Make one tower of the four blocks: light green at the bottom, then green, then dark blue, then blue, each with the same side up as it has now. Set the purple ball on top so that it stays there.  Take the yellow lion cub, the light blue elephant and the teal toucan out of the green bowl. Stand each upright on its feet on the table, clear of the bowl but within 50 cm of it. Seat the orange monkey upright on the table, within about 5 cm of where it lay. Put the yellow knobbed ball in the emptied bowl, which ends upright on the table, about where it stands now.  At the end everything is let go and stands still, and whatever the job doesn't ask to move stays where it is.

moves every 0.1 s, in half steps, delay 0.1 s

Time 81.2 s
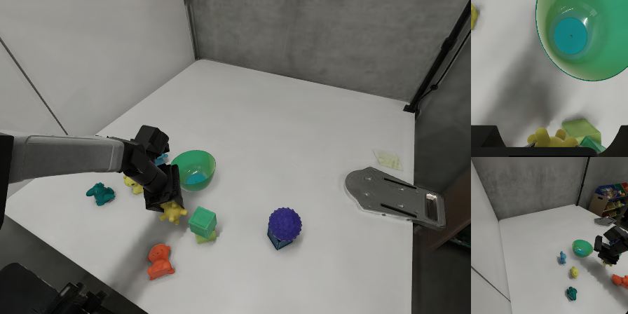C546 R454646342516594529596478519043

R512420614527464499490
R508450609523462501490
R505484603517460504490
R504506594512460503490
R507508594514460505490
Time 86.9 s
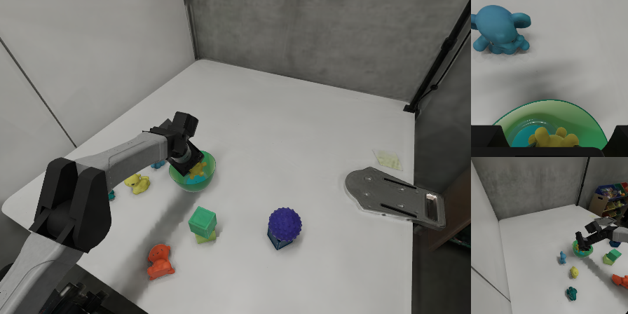C546 R461656386489581558571466561039

R499496504
hold
hold
R499498502500500500527
R499500502500500500527
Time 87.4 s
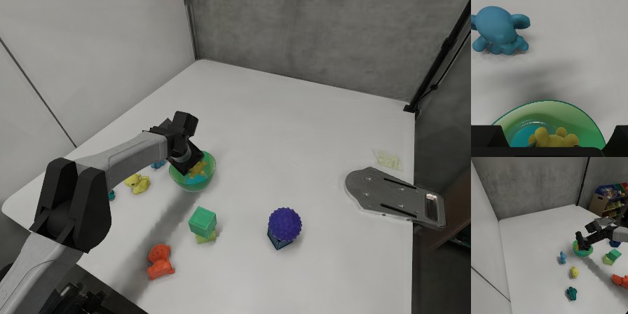C546 R461656387489580558571465562044

R498502499500500500518
R498506496
R496508495
R496508495
R496508495
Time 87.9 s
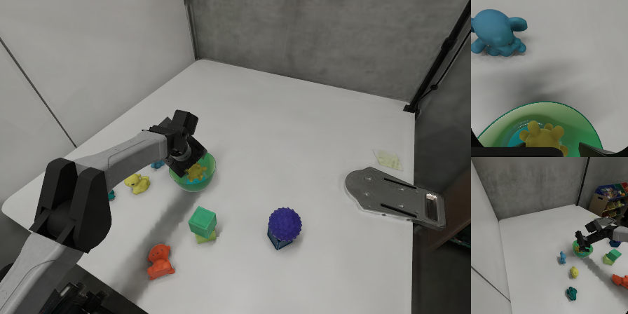C546 R462655388489580559571464561067

R497508493
R498504496
hold
R501492503
R503492502
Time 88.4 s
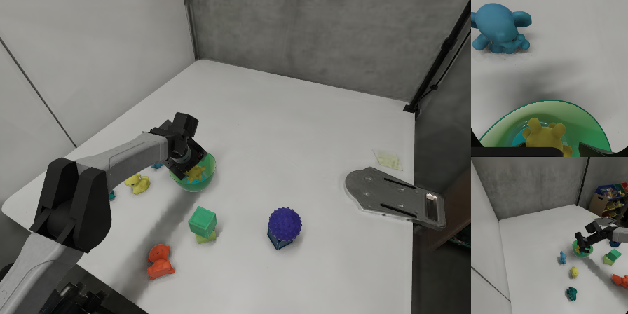C546 R461657387489581558571466562067

R502494501
R501494503
R501494503
R501494503
R501494503
R501494503
R502494501
R504470493
R506446485
R509424472
R516398470508500498500
R520382463509502497507
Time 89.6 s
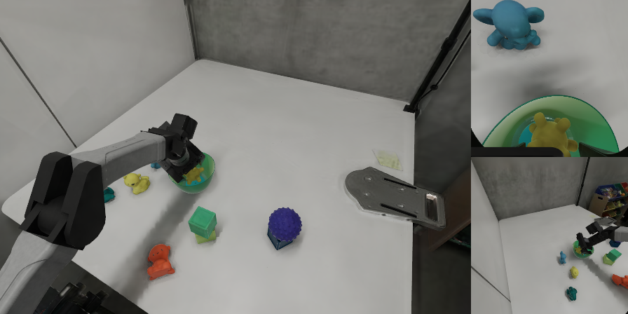C546 R460654381488583555571469563067

R523382452506502494507
R508398442493508493505
R495416436478512490500
R483438428467518488500
R478454429464522485500
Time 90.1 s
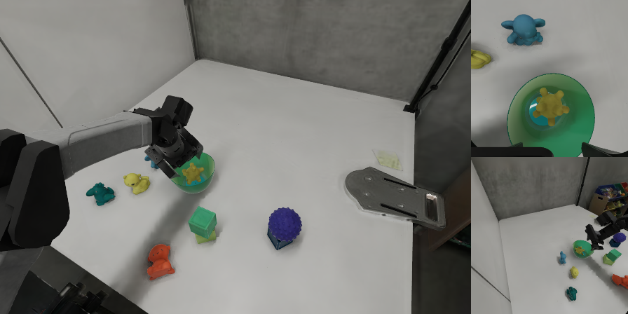C546 R461638370491587549573473563074

R469460435464522483500
R465460438465524481500
R472464442469524479500
R479464445470526477500
R480472443469526479500
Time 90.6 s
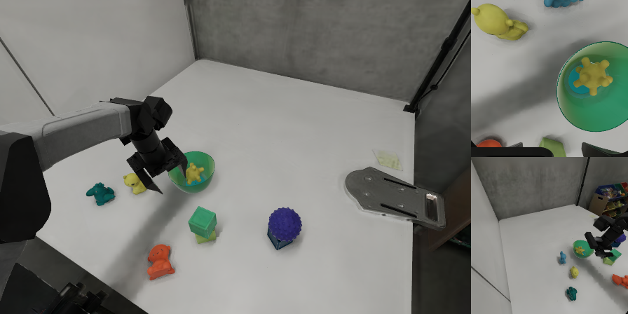C546 R451637351501599515579490561074

R479482445469526479500
R478502451469526479500
R475522447465524481500
R473542443461524483500
R472550438458526484500
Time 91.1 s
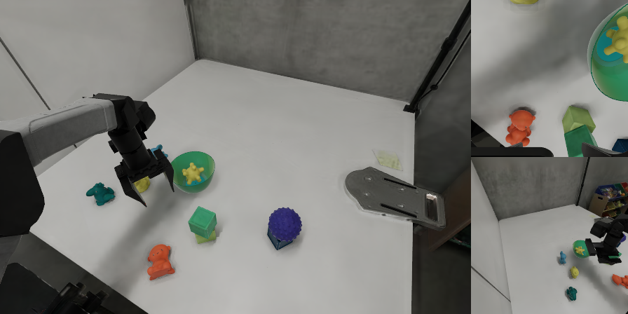C546 R446636340511599491585495553074

R473552440459526482500
R476546450465524481500
R484536467477518484500
R491536477485512487500
R497534483492508490500
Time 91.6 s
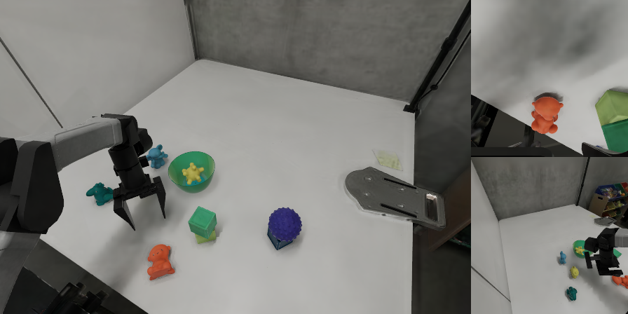C546 R440644328515592464590502543074

R498534482491506492500
R496538478490506493500
R495536475489504495500
R497538476491502496500
R497536479492502497500
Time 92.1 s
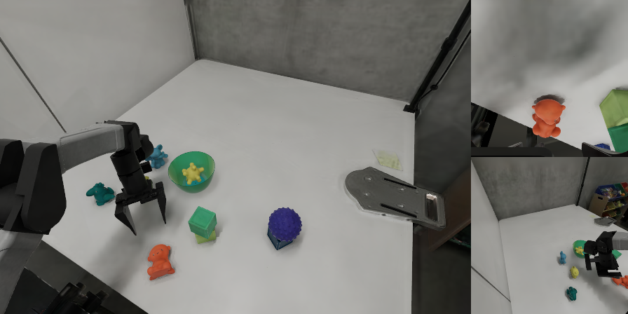C546 R440647326517591462592499539074

R499534480492500497500
R501532481494500498500
R501528481493500500500
R501522484493500500500
R501516488494502498500
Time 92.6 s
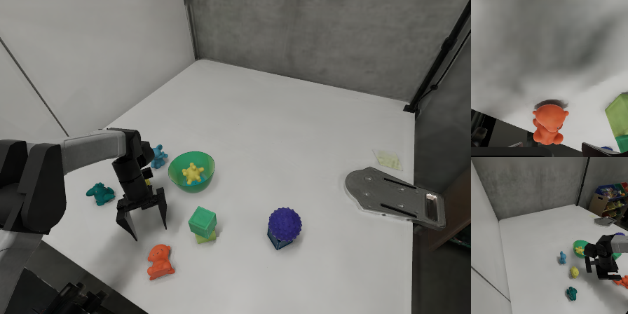C546 R440651324517590461592499539074

R499516487494500498500
R501516488494500498500
R501516488494500498500
R500514490
R498512492
R501506496
hold
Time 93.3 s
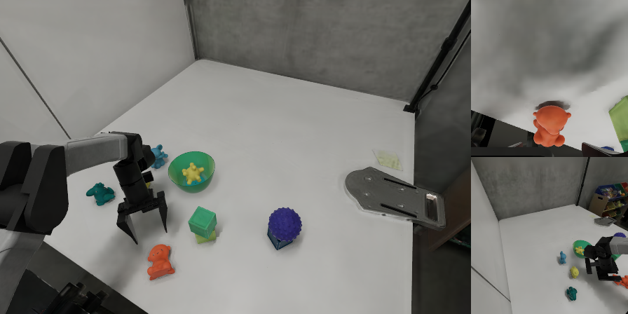C546 R440653323518589458592500539074

hold
hold
R501510496
R504520491
R506532480
R508538474
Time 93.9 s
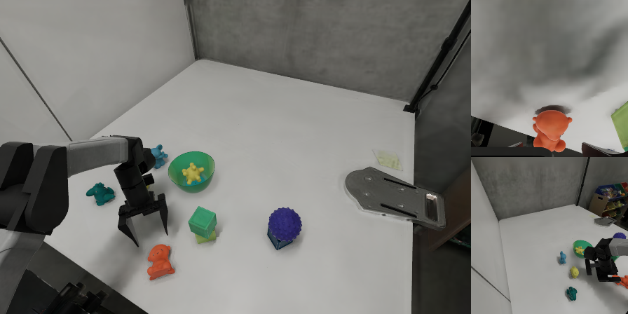C546 R440656322518589459592499539074

R511540473
R515536474
R518528481
R515526481
R513520485
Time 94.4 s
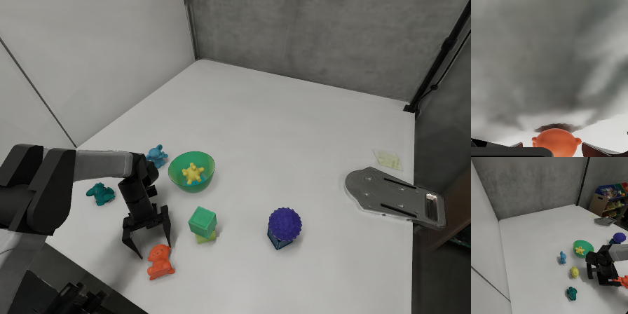C546 R441665317519589459592498539074

R511516488
R508508491
R508504496
R507500497499500502493
R507500497499500502493
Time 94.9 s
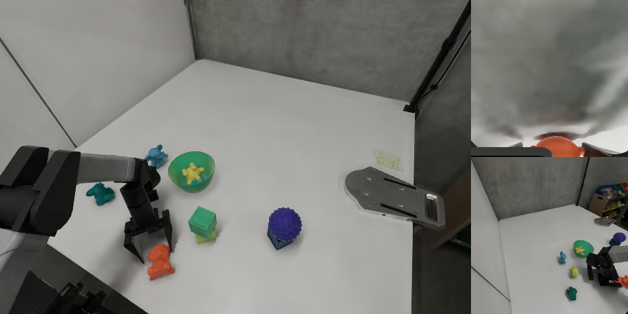C546 R442667316519589459592499539072

R507500497499500502487
R507500497499500502487
R506500499499498502487
R506500499499498502487
R504500501499498502487
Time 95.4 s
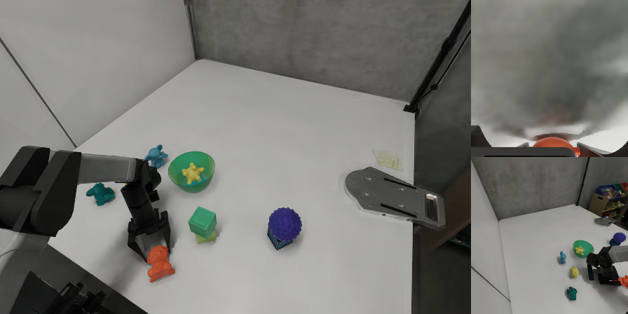C546 R442667316519589459592499539058

R503500499499500502487
R502500501500500500493
R501500503502500501493
R505472511506502499493
R511444519510502500490
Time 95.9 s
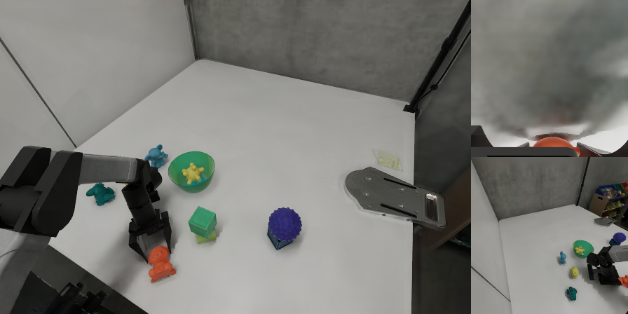C546 R443667315518589458592500540057

R510440521523500506490
R507438529537494510490
R501434530546490517490
R496436524548486523490
R493444517547484527490
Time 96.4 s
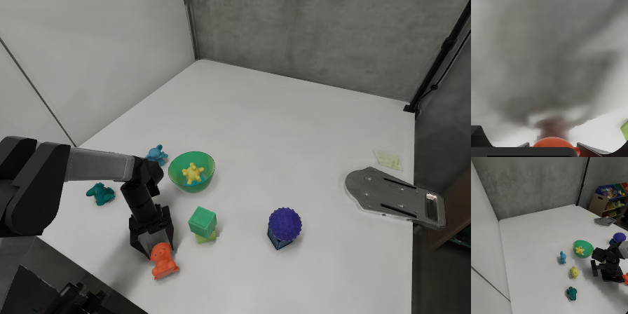C546 R445662316515595472591498541057

R489450512546482529490
R488452511547482530490
R488450514549480528490
R487448515549480528490
R486448517550478529490
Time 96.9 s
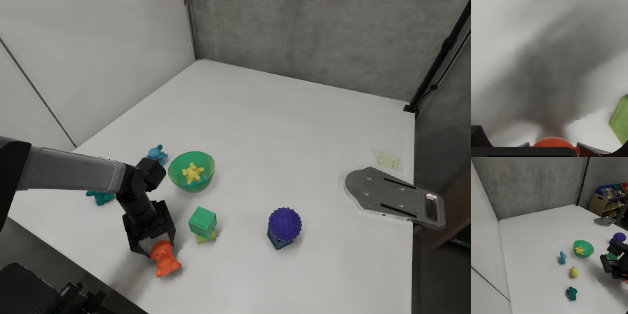C546 R447657315500600504588499548057

R486450517551478528490
R486450517551478528490
R484450516551478528490
R483448518554478527490
R483446518554476527490
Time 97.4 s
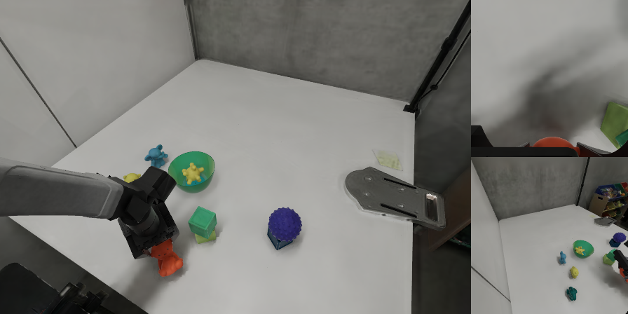C546 R448653315484595528584498554057

R483446518554476527490
R485444522555476525490
R485442522556476524490
R484446520558474525490
R485448519558474525490
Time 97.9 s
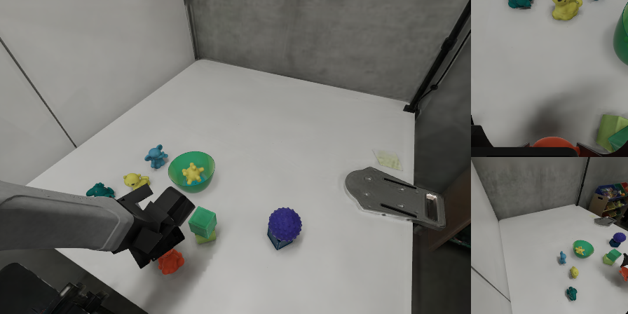C546 R449649315465579551580496560057

R482468517557476526490
R476490510551478528490
R471500507536482525490
R476500510530484516490
R483492518528488509490
